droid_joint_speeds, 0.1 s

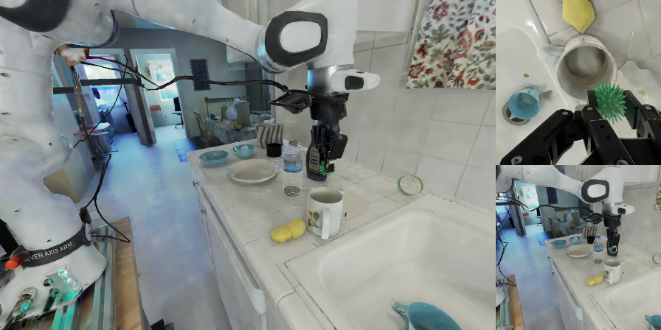R joints -22 21 -5 -92 2 116 2, 608 -305 172, 4 -4 -100, 48 88 -1, 31. Camera 217 -602 376, 46 80 -38, 85 -52 -7

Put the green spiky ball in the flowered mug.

[-0.03, 0.04, -0.01, -0.02, -0.01, -0.02, 0.01, 1.00]
